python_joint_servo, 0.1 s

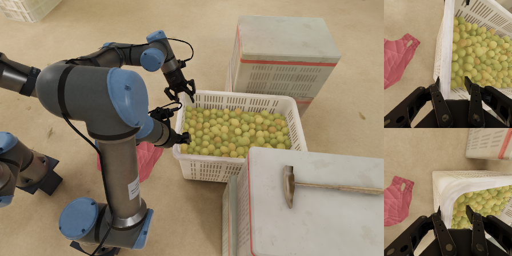R joints -76 -115 -91 -80 66 -1, 604 -175 283, -4 -48 -88, 52 -76 39, 57. L joints -148 -109 -111 -24 105 -80, 410 -283 288, 48 -12 -87, 52 -76 39, 57. Camera 42 -585 1073, 48 32 -82, 56 -83 0
right.servo_j([-1.323, -2.001, -1.594, -1.403, 1.154, -0.014])
right.gripper.move(0.057)
left.servo_j([-2.582, -1.911, -1.936, -0.414, 1.824, -1.402])
left.gripper.move(0.057)

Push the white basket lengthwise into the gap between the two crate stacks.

right.servo_j([-1.334, -1.997, -1.588, -1.402, 1.139, -0.020])
right.gripper.move(0.056)
left.servo_j([-2.587, -1.915, -1.921, -0.411, 1.823, -1.407])
left.gripper.move(0.056)
